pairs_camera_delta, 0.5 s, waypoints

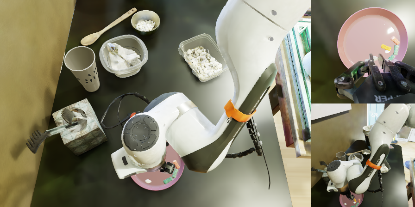R -6 193 766, 6 40 91, 92 32 -20, 20. Camera 817, 0 -45 -89

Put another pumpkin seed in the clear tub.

position x=+91 y=-202 z=+38 rotation rx=-1.2 ry=-2.9 rz=-1.2 grip=-20
